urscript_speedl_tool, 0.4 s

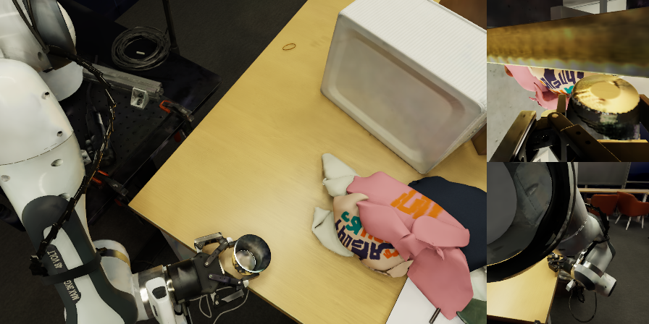R 12 715 186, 93 11 35, -35 -2 93, 72. Camera 751, 0 86 50, 100 0 0

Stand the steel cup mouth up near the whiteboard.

speedl(in_tool([-0.002, 0.000, 0.000, 0.01, 0.00, 0.00]), a=5)
rq_move(163)
